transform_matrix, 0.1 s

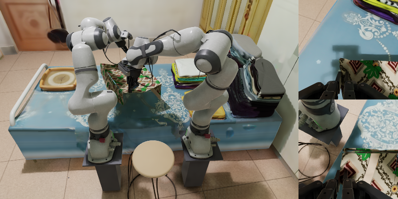R 217 119 264, -15 28 -95, 89 46 0, 9. L 707 141 262, 19 -39 -90, -89 -46 2, 10. Camera -832 47 1070, 76 -4 -65, -5 -100 0
right matrix: -0.438 0.887 -0.149 0.217 0.841 0.462 0.281 0.119 0.318 -0.002 -0.948 0.264; gripper: 0.009
left matrix: 0.420 -0.888 0.186 0.707 -0.796 -0.459 -0.394 0.141 0.435 0.018 -0.900 0.262; gripper: 0.010

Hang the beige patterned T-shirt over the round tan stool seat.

right matrix: -0.438 0.887 -0.149 0.215 0.841 0.462 0.281 0.118 0.318 -0.002 -0.948 0.265; gripper: 0.000
left matrix: 0.417 -0.889 0.189 0.707 -0.797 -0.458 -0.393 0.140 0.436 0.013 -0.900 0.264; gripper: 0.000
